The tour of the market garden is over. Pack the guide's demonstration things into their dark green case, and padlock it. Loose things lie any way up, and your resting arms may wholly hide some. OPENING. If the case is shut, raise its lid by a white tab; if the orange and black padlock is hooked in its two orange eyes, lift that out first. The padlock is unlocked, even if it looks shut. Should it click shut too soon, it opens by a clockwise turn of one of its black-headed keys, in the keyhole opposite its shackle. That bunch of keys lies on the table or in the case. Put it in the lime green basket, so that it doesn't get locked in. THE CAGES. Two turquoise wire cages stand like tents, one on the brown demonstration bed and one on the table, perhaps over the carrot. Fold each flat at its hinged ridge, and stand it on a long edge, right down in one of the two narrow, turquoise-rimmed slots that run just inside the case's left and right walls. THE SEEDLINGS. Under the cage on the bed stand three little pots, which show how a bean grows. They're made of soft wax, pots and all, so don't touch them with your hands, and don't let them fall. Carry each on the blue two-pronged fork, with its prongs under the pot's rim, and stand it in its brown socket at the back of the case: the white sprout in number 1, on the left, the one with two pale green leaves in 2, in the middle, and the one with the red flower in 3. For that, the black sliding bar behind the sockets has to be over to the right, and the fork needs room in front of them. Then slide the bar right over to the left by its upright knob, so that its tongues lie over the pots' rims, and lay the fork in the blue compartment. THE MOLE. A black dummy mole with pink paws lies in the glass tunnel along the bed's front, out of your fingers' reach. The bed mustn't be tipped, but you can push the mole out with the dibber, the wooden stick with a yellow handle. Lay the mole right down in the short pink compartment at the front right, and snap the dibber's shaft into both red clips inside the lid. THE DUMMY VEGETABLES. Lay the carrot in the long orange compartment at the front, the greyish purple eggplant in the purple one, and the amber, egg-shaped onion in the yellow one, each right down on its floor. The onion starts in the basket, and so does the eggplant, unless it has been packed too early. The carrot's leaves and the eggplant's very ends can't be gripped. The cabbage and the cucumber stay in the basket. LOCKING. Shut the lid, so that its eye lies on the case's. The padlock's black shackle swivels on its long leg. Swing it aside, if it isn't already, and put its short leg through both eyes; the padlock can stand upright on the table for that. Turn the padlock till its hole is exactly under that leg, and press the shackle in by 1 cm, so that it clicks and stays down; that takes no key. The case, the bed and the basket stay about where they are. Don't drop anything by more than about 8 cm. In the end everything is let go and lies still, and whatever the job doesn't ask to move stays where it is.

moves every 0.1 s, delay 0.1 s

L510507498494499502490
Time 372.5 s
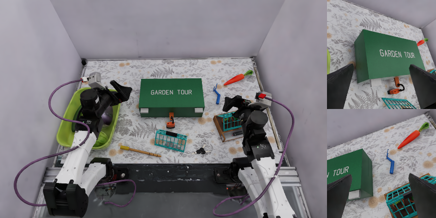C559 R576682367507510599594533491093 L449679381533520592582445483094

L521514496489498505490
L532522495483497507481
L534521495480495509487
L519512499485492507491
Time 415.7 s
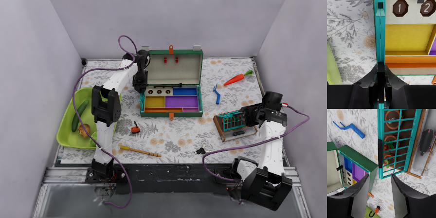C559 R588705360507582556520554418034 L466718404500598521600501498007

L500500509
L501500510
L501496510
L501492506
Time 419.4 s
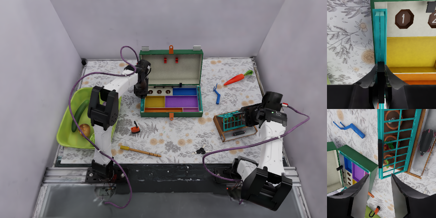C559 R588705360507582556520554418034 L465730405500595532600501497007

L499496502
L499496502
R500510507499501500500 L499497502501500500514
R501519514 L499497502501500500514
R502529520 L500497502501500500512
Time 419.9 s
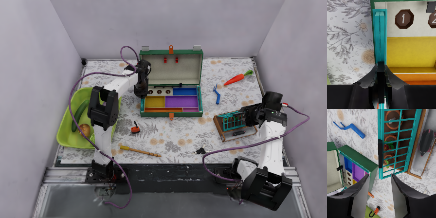C559 R588705360507582557520554419034 L465729405499594533600502498013

R502535523498501500500 L503498498
R501523518 L504501496498500497500
R501510514 L503503496497500497500
R501501509503501499500 L503502496497500497500
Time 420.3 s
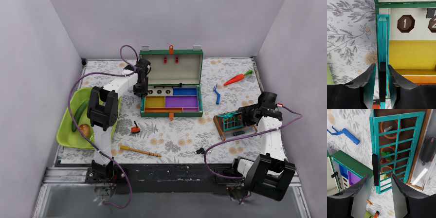C559 R588714364506584553520552417034 L464728406497593536600504498020

R500501505 L504502496497501498500
R499503503 L503488495497500498500
R499504502 L502476495
R499504501 L501468496
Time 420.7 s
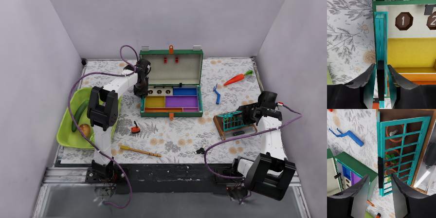C559 R589714366507583556519554418034 L465728405499594534600502497020

R499503500 L501473498
R500502500 L500476495
R500502499 L499480494
R500502499 L499480495
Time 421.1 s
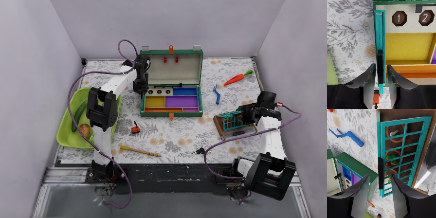C559 R589714366507583556519554418034 L466720405500594534600502497020

L500481497
L500482497
L500484497
L500485497
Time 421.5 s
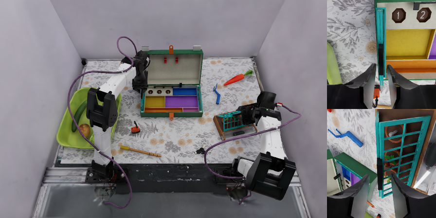C559 R589714366507583555519553418034 L465716405499594533600502497020

L500485498
L500484499
L500488499
L500492499
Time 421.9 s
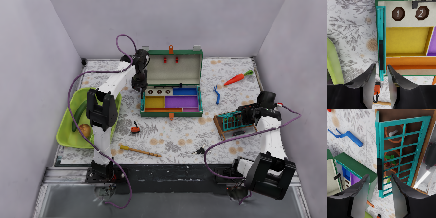C559 R589714366507583555519553418034 L465713405499594533600502497020

L500495498
L500495499
L501495500
L501495501
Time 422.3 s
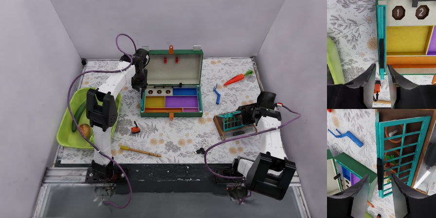C559 R589714366507583555519553418034 L465712404499594533600502497020

L501495501
L501496501
hold
hold
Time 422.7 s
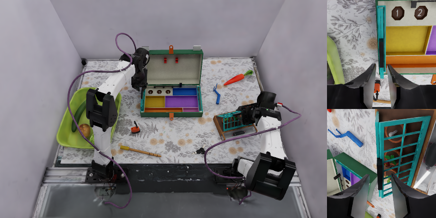C559 R589714366507583555519553418034 L465711404499594533600502497020

R500500500500500500466
R500500500500500500466
R500500500500500500477
R500501499499500500494
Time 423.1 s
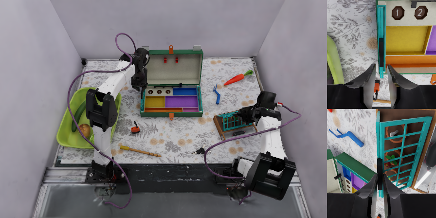C559 R589714366507583556519554418007 L465711404499594533600502498020

R500501499499500500494
R500501499499500500494
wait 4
R500484499
R500468499
R500454499
R500444501
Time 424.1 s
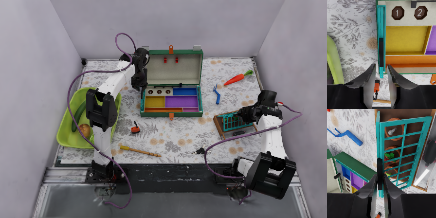C559 R589711366507584553518552416008 L465711404499594533600501498020

R500457501
R499474498
R486475493500495500494
R473463491500491500494
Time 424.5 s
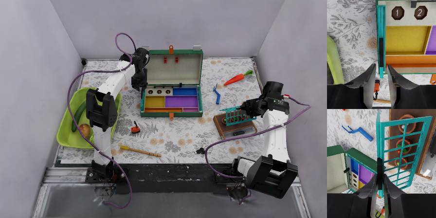C559 R589700366507584554519552417008 L465711404499594533600501498020

R462456492503486499494
R458458491505484500494
R458470487503485501494
R458482484502486501494
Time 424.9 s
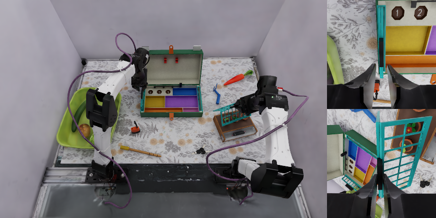C559 R577692364499585553532551420008 L465711404499594533600501498020

R457486486504486501494
R457491488505486501494
R458496489505487502494
R458503489504487502494
